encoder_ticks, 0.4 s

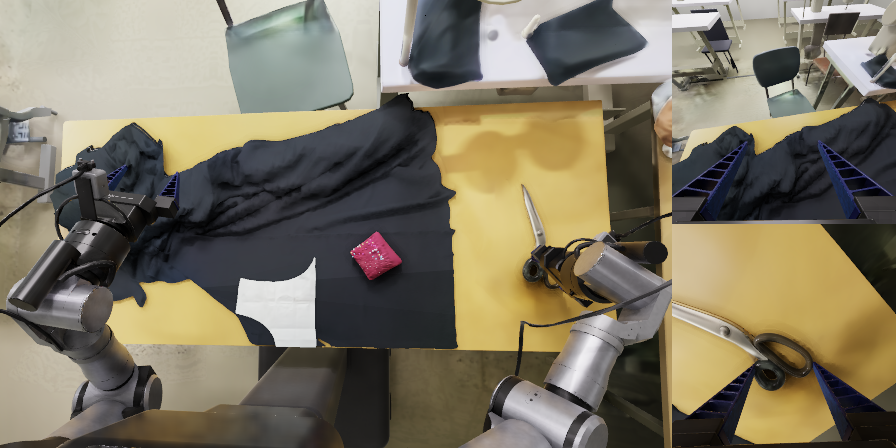R joints -17 -52 -10 -49 -51 76 -75, 256 -594 22, 5 -6 -100, -73 -68 0, 84. L joints -9 9 8 -139 15 84 91, 444 220 269, 82 -12 -56, -14 -99 1, 103. Camera 299 -198 986, 7 9 -99, 1 -100 -9
1850,1456,1937,1494,1472,2913,1191,84,1945,2146,2135,471,2214,2999,3085,103

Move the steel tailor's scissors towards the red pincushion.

1872,1444,1927,1443,1463,2942,1212,44,1945,2146,2135,471,2214,2999,3085,103
